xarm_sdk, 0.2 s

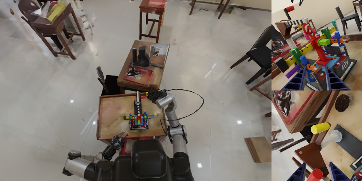R 574 -103 316, 59 24 -77, -67 -40 -63, 38. L 285 119 169, 70 -71 5, -65 -66 -38, 32. Camera 51 19 1338, 50 -1 -87, -4 -100 -2
right.set_servo_cartesian([574.4, -103.0, 316.5, -140.8, -4.2, -62.7])
right.set_gripper_position(315)
left.set_servo_cartesian([284.7, 119.0, 168.6, -82.9, -67.5, -141.9])
left.set_gripper_position(262)

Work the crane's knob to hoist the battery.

right.set_servo_cartesian([566.4, -97.1, 325.4, -143.7, 2.7, -68.7])
right.set_gripper_position(316)
left.set_servo_cartesian([285.0, 119.0, 168.9, -82.9, -67.5, -141.8])
left.set_gripper_position(268)
